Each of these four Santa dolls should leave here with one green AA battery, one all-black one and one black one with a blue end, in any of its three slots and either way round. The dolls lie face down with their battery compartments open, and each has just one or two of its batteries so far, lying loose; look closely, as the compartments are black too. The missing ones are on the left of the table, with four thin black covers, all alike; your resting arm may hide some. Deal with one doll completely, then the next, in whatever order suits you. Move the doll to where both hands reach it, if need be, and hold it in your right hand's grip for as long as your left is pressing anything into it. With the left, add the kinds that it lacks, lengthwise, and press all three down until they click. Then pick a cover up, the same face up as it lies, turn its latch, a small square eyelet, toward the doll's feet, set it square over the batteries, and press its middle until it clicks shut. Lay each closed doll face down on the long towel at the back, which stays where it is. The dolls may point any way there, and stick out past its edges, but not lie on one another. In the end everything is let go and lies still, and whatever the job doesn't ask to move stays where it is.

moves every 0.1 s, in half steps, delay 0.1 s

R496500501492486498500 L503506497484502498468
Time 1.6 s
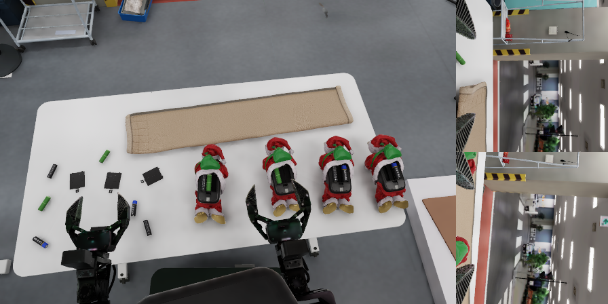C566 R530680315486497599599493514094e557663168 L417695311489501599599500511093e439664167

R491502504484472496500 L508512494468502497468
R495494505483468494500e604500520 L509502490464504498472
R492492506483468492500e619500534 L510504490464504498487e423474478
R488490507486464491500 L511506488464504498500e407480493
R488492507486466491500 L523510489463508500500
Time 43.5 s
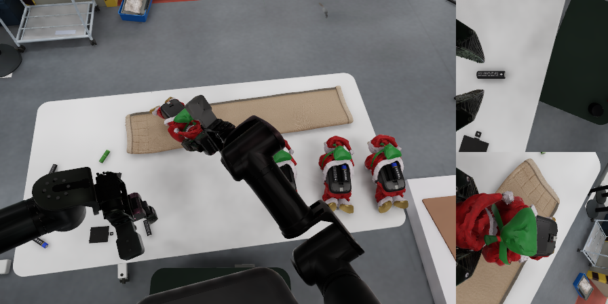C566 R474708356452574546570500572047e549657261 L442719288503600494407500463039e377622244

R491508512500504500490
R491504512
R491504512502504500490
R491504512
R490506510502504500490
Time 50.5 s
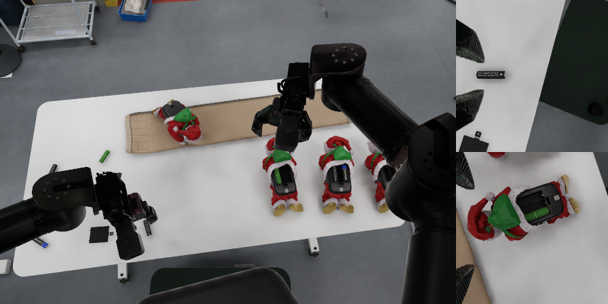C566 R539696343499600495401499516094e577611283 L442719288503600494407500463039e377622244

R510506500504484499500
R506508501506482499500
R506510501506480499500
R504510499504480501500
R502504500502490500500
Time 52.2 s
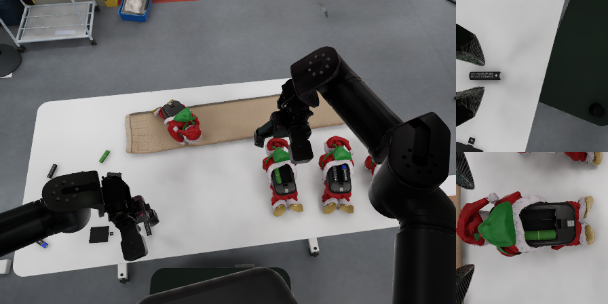C566 R540709344499600500402499483094e569613284 L443726288503600494407500463030e379625246

R501546494 L499522498
R505538497 L500516500
R503532497 L500514500
R502524499 L500508500500500500469
R502522499 L498504500500500500469
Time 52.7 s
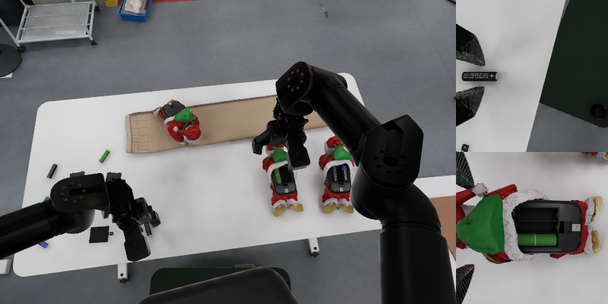C566 R540717343500600500402500481094e563616285 L443730288502600493407500463026e380626247

R502514499500500500460 L498502500500500500479
R502506499500500500460 L498500500500500500487
R502502499500500500460 L498492500500500500487
R500502498500500500460 L500486500500500500487
R500502498500500500460 L500482502
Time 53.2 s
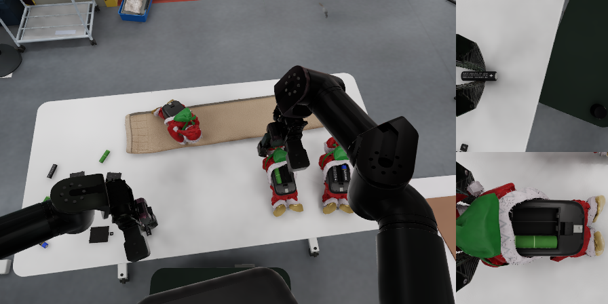C566 R540719344499600500402500481052e562617285 L443729287502600493407500464013e380626247

R501502496498500500460 L499480504
R501502496498500500460 L497482503
R501502496500500500460 L499482504
R501502496500500500460 L500486502
R501502496498500500460e498494501 L500492502
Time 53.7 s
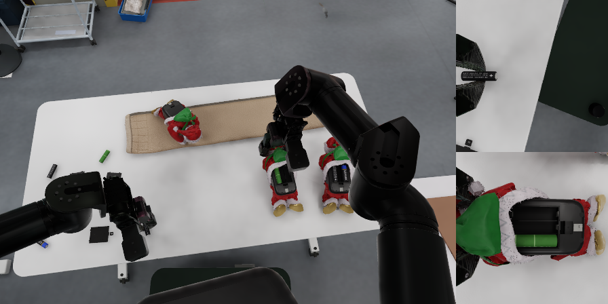C566 R540719344499600501402499482048e563617285 L443726288503600493407500464013e379625246

L500496502
R500500498 L500496502
L500496502
hold
hold
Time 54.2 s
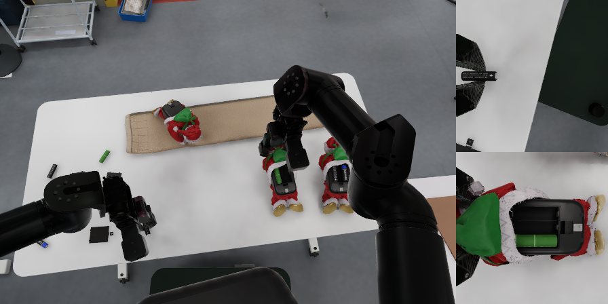C566 R540719344500600500402500482048e562616285 L443725288503600493407500464013e379625246

hold
hold
R499484498500508500490
R496466499500516500490
R492468500500528502490
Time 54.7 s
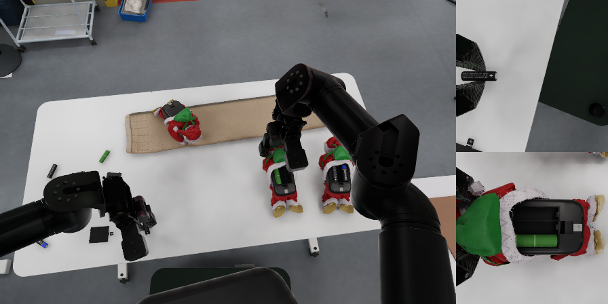C566 R541716342501600498401501487048e566617284 L443725288502600493407500463013e379625246

R487472505501536502490
R486484497501538502490
R487490493501538502490
R482494488501536502490
R483496486501536502490
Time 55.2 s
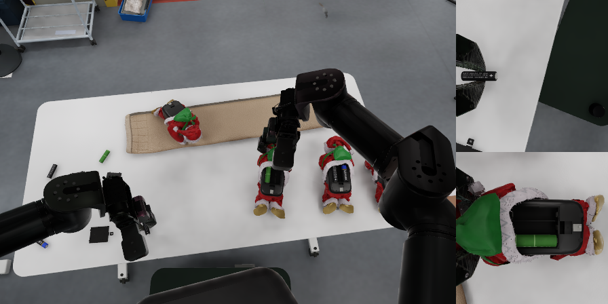C566 R539713341500600499402500517048e578619280 L443725288502600493407500463013e379625246

R482494481500538502490
R484494480500538502490
R483496478501538502490
R483496476502538500490
R480496473500536500490
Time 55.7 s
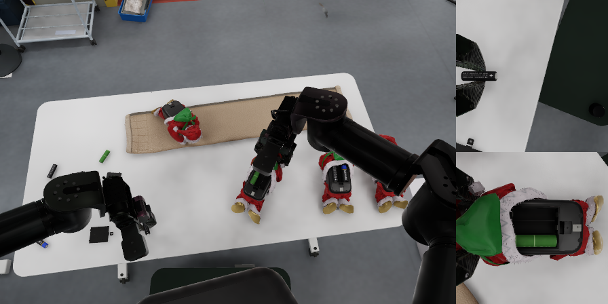C566 R536713335500600499413500550048e589622275 L443725288502600493407500463013e379625246

R477494474500536502490
R479494475500538502490
R479496475500538502490e508524485
R475496476501538502490e501528488
R473496475501538502490
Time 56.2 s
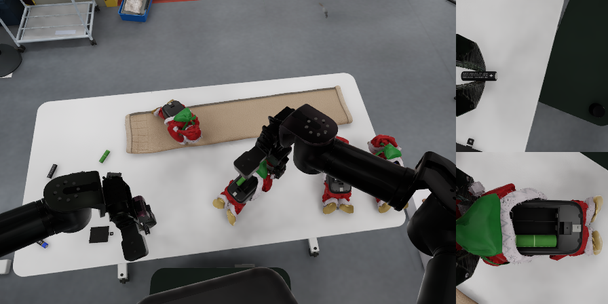C566 R531713328499600499435500576047e592626272 L443725288502600493407500463013e379625246

R472496477500538500490
R470496479500538500490
R467496482501538502490
R467498484501538502490
R464504488502538500490
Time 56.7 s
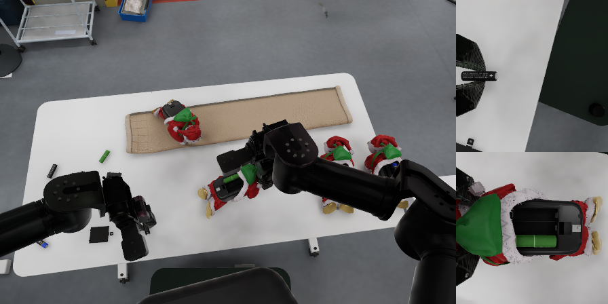C566 R524713322498600499469500595047e587633271 L443725288502600493407500463013e379624246

R461508489502536500490
R466514494500530502490 L501486502498484500490
R471518500500526502490 L501472502496468499490
R485522505502520500490 L508462508496464499490
R489520504502510500490 L516458512496464499490
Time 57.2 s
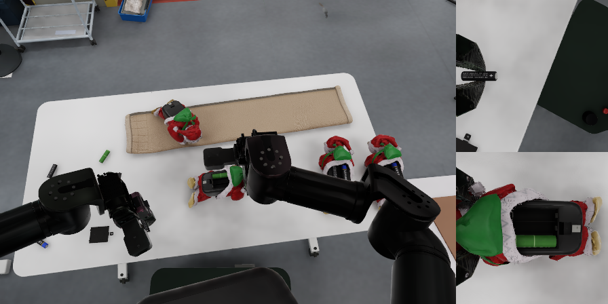C566 R517717319497600499492500600047e579638272 L443721289504600492414499450013e378624245

R499510506500506498518 L528454523497464497490
R499504506502502499518 L532454532497464497490
R499500506502500499515 L540458540499466498490
R503500503500502500507 L544460541499466498490
R501500504499500514500 L548466542497466497490
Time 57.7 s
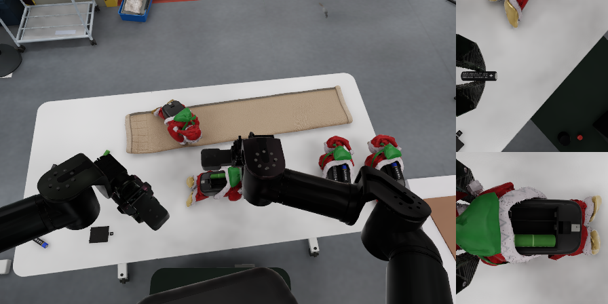C566 R516719319497600500495500600063e578640271 L449711295508599490436497423013e380624249

R501500504497496530500 L549470546497464495490
R503500503496496536500 L548476548497464495490e539526536
R502500500496496536500 L546478548499464496490e543528537
R498498500498496536500 L551484547497464495490
R503500503496498534500e536522453 L549488544497466495490
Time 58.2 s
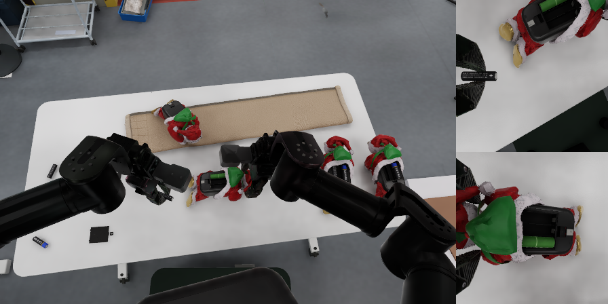C566 R515719319467594496488501599064e589645262 L462704308515598491468496405013e390629258

R505502503497500520500 L533494528499480498490
R504504501498500518500 L525496524500482498490
R498500500497498522500 L525498526499478498490
R509502504495500519500 L529498525499480496490
R505502505499500514500 L520500519499486498490
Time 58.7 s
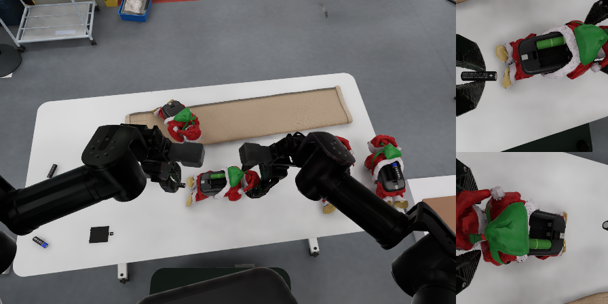C566 R514719319449586492485501599064e595648255 L469702315519598493487495401013e398632264

R503502505499500512500 L515502514499488498490
R501502502497500512500 L514504511500486498490
R503502505498500510500 L514504511500488498490
R503500503500500510500 L514504509498490500490
R501500502499500512500 L514504511498488500490
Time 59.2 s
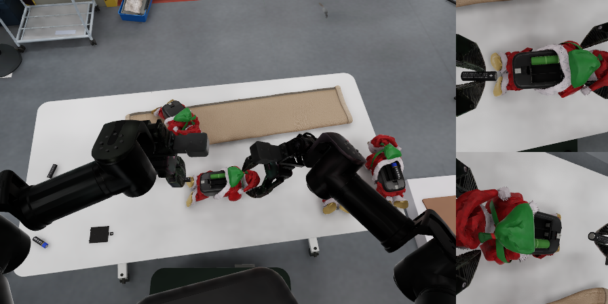C566 R514719319440580490484500599064e596649253 L472702318521598494498494400013e402633266

R503502503497500512500 L514504511500488498490
R503502503499500506460 L509502506500494498490
R501500504500502502460 L504504499
R499498504500502500460 L502502500
R497498503500502500460
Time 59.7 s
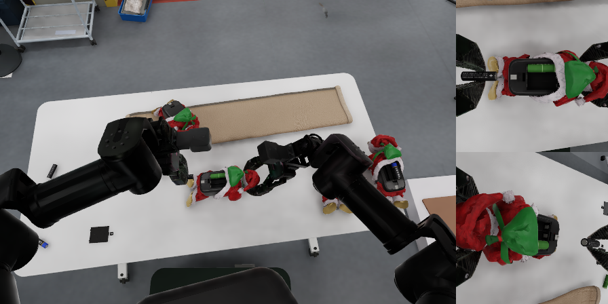C566 R515719319436576489483500599048e596649252 L473703319522597495503494400013e404634267

R497498503500500500460
R497500503500500500460
hold
hold
hold
